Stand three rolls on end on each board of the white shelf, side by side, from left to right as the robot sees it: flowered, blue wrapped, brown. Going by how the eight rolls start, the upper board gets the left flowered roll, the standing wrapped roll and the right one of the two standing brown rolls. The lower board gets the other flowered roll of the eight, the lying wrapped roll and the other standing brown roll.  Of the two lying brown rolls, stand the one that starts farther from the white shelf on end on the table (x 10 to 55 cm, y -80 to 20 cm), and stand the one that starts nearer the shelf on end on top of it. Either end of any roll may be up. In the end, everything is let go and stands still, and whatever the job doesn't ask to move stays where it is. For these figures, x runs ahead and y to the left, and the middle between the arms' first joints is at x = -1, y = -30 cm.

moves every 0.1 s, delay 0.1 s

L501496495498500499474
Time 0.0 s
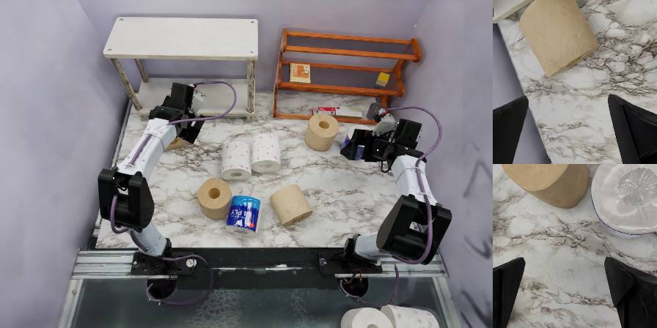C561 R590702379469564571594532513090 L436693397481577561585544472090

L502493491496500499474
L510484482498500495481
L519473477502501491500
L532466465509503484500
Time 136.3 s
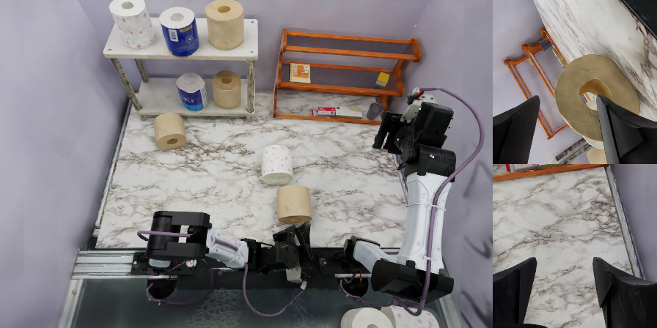C561 R601662364518559579597503476064 L542717314577544547447585506064

L501497501
L500498501
hold
hold
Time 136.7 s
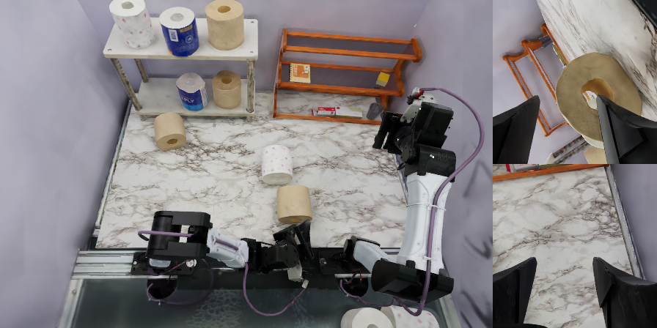C561 R601662364518559579597503476064 L543716315577543548449586504064

hold
L505501499
L509503500
L510504508500498500500
L511503517500496499500
L513498526500494498500
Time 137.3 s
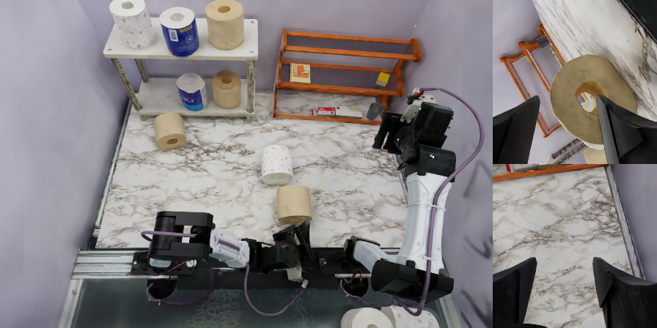C561 R601662364518559579597503476064 L542719316575545548447585504064

L515493531500492496500
L516493524500494496500
L516495517500496497500
L512496509
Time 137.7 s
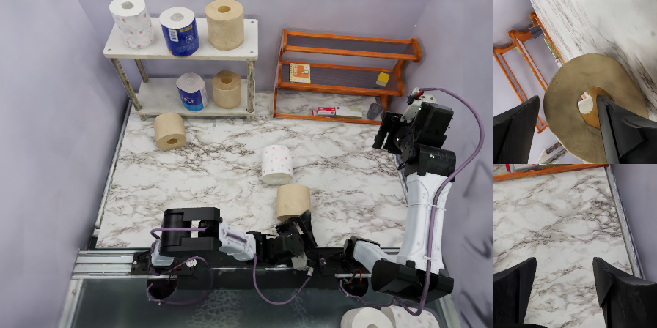C561 R601662364518559579597503476064 L545719324572544554448585500064

L510496504
L508494502
L508494502
L508494502501500498460
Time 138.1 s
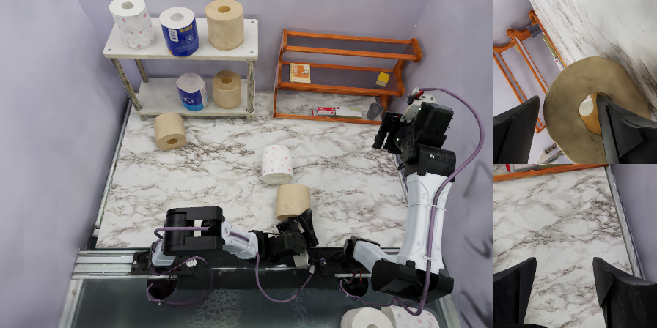C561 R601662364518559579597503476064 L546720325572544554448585499064

L508494502501500498460
L507495502500500499460
L504498500500500500465
L503498499500501500467
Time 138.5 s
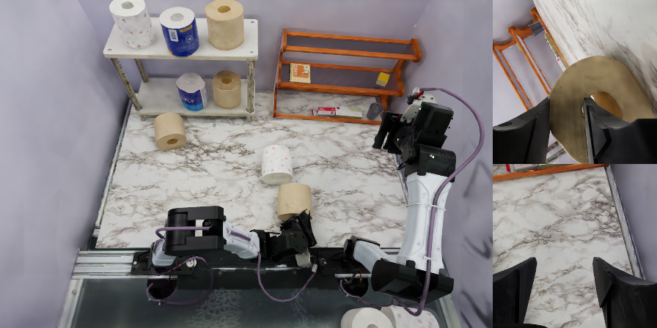C561 R601662364518559579597503476064 L547719326572543555449586499033

L502499498500501500467
L501499498500501500467
L500495499501500501490
L498491500502500501490
L497479499503499502490
L495468499504498502490
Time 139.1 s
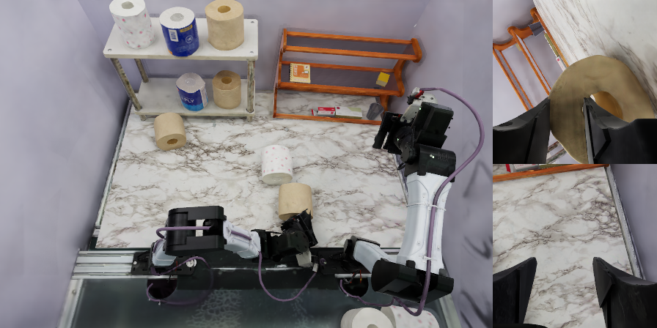C561 R601662364518559579597503476064 L547719326571543555449586499033

L493448496503499503490
L490428496502498503490
L491408498501497499490
L491398501500496496490
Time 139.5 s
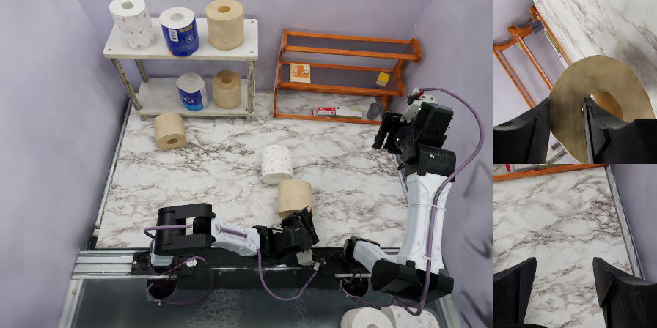C561 R601662364518559579597503476064 L547709326569546556445584499033

L479409517496491494490
L467424531492487493490
L453447548487481491490
L445462559483477488490
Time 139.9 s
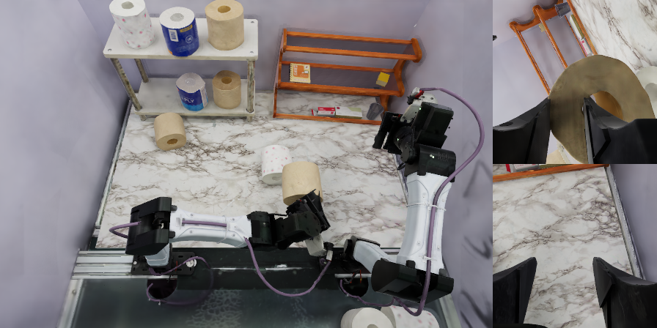C561 R601662364518559579597503476064 L545680330570541558454589492033

L441476560478474484490
L441484555475474480490
L441492550471472474490
L440497547469470469490
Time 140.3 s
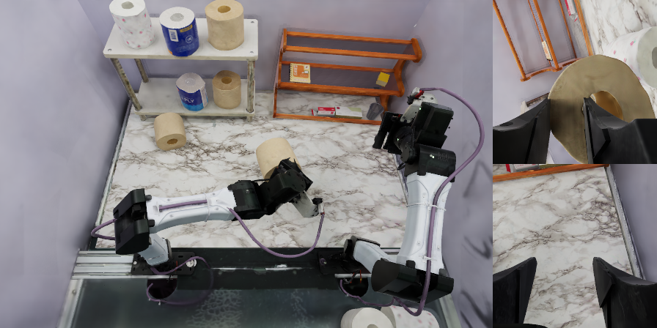C561 R601662364518559579597503476064 L529675352557546568472589463033

L442501542467469465490
L445503537467468462490
L450504531469469460490
L454503527471469459490
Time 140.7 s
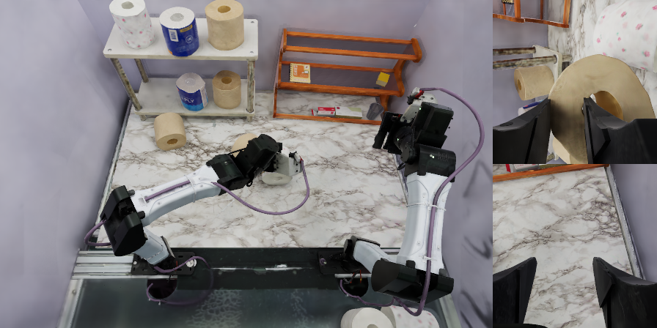C561 R601662364518559579597503476064 L509679369546554570513574434033

L459501522476471462490
L463500519479473465490
L469500513484478471490
L474499510488482476490
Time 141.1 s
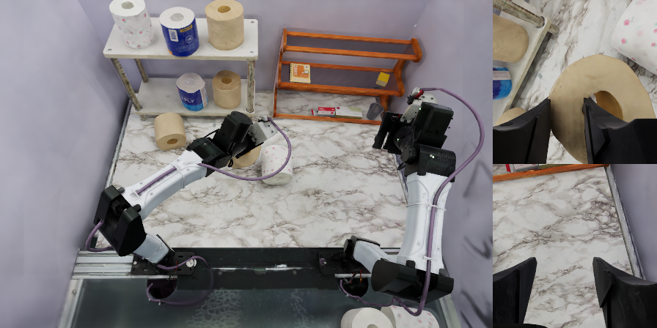C561 R601662364518559579597503476064 L493683381539558571559544432032

L480497506493488483490
L484496503497492490490
L491495498499496494490
L496495495501499496490
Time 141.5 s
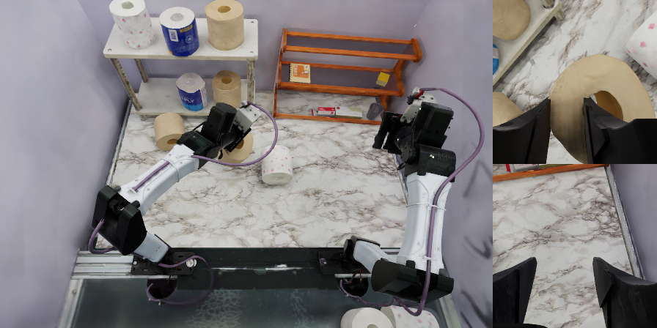C561 R601662364518559579597503476064 L487683385536559572571533438032

L498495494501500497490
L498494494501500497490
L498495494501500497490
L498495494501500497490
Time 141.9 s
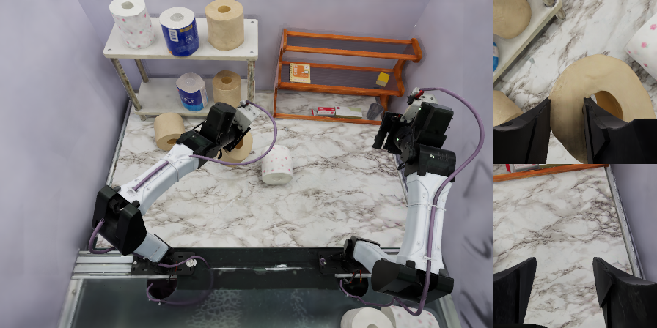C561 R601662364518559579597503476064 L487683385536559572572532438032

L498495495
L499497497
hold
L501503501
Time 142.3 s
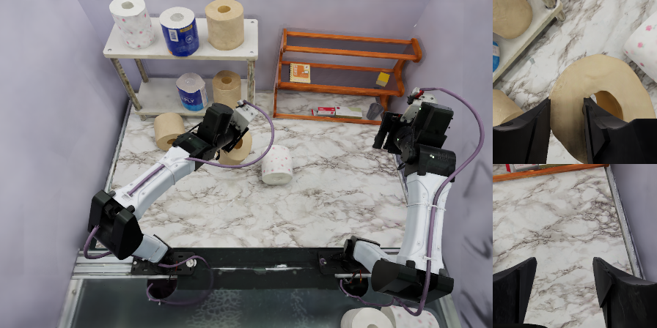C561 R601662364518559579597503476064 L486681383538557573572531438032

L501503501
L501501502
L501500502
L501500502
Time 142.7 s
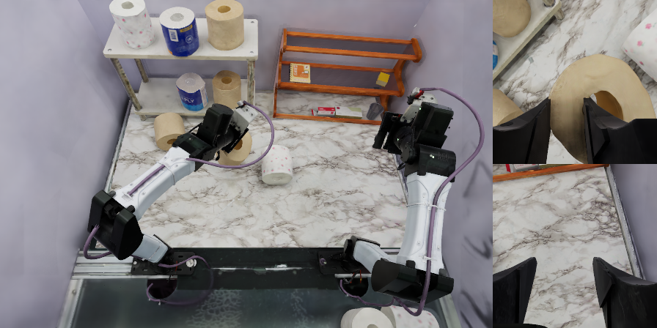C561 R601662364518559579597503476064 L486682383538558572572531438032

L501500502
L501500502
L501500502
hold
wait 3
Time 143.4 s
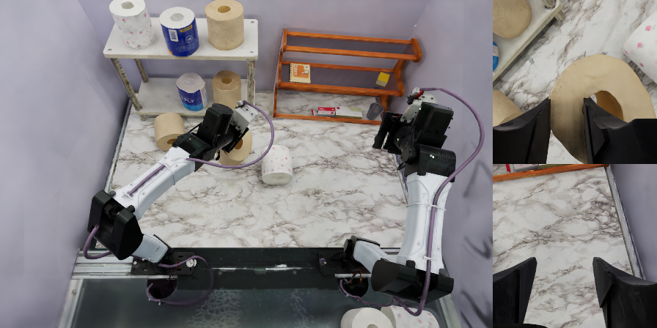C561 R601662364518559579597503476064 L486682383538557573572531438032

hold
L498508496493498497490
L496515491486496494490
L487521492478489490490
L479525491472484488490
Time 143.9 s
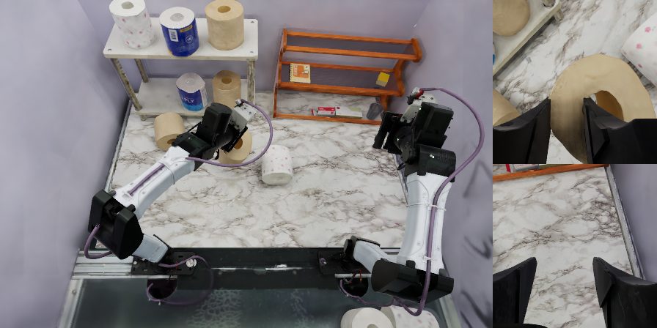C561 R601662364518559579597503476064 L485683383538559571575525439032

L471521503475479486490
L468513513481477486490
L475515518492481489490
L484521520499487492490
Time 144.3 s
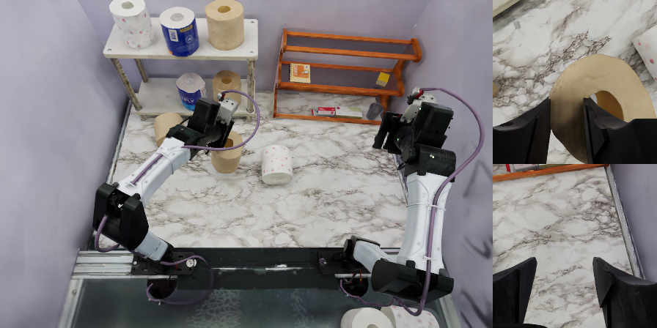C561 R601662364518559579597503476064 L475691387530570565588505453032

L495531512502494496490
L499542506501498498490
L500540500499500500490
L501532499
